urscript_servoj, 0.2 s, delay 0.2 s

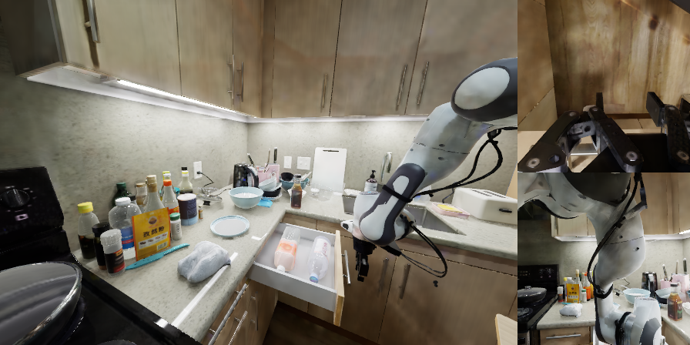R joints -38 39 6 -127 -19 164 -41, 447 -256 -99, -3 -2 -100, -45 89 0, 53. Camera 268 438 434, 76 -62 -21, -63 -77 3
servoj([-0.6645, 0.6758, 0.1120, -2.2129, -0.3281, 2.8566, -0.7097])
rq_move(101)

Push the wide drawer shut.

servoj([-0.6389, 0.6830, 0.1189, -2.1848, -0.3206, 2.8351, -0.6897])
rq_move(1)
